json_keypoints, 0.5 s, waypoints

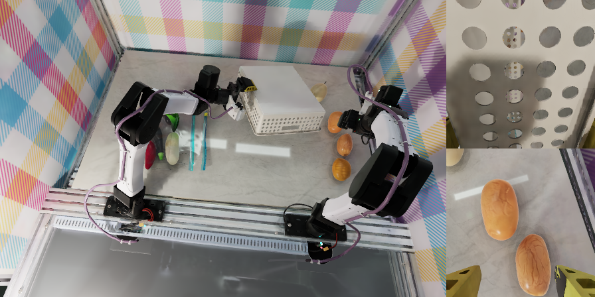R 342 -425 123, 48 -10 -87, -26 -96 -4, 60. L 412 -52 135, 23 -93 -29, -32 20 -92, 88. Camera -185 3 860, 47 3 -88, 10 -100 2
{"right": {"points": [285.0, -413.1, 227.4, 353.0, -386.4, 124.2, 332.0, -463.1, 121.2]}, "left": {"points": [384.4, 59.3, 169.1, 394.5, -41.3, 85.0, 429.4, -63.3, 184.5]}}

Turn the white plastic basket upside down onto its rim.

{"right": {"points": [265.1, -416.9, 216.8, 307.2, -387.5, 101.3, 283.0, -463.7, 100.7]}, "left": {"points": [370.0, 33.3, 113.8, 401.0, -64.4, 43.2, 409.3, -84.6, 105.8]}}
